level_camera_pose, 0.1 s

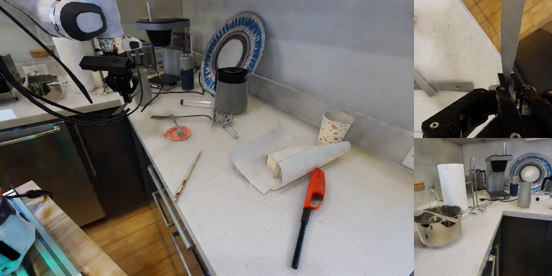R -295 290 708, 0 99 12, -99 -1 13, 10. Camera 405, 0 55 84, 100 0 0
R426573427500599512401499513010

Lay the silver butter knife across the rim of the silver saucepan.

R415571432500599514400498509000
